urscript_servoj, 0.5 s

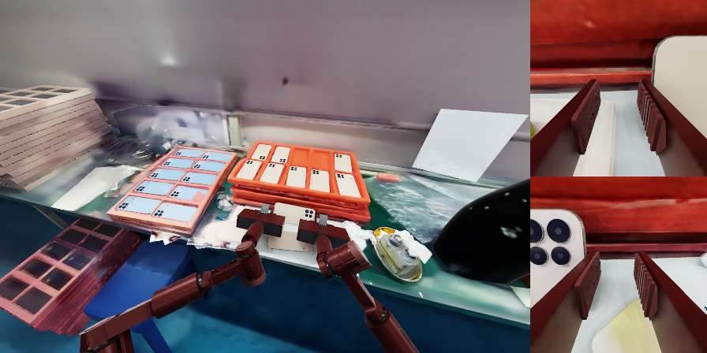R joints 141 -83 -122 -98 -22 77 47, 660 -217 41, 84 -23 -50, -27 -96 0, 27. L joints 29 94 -23 -77 18 61 -62, 712 -9 42, 84 -22 -50, -26 -97 0, 29. Base. Camera 219 0 646, 77 0 -64, 0 -100 0
servoj([2.4694, -1.4405, -2.1334, -1.7189, -0.3879, 1.3426, 0.8154]) # right
rq_move(180) # right
servoj([0.5054, 1.6465, -0.4048, -1.3420, 0.3084, 1.0688, -1.0896]) # left
rq_move(174) # left
set_base([0.000, 0.000, 0.0000])

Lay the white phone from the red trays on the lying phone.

servoj([2.4781, -1.4558, -2.1301, -1.7252, -0.3951, 1.3713, 0.8001]) # right
rq_move(178) # right
servoj([0.5010, 1.6566, -0.4069, -1.3602, 0.3078, 1.1106, -1.0749]) # left
rq_move(173) # left
set_base([0.000, 0.000, -0.0004])
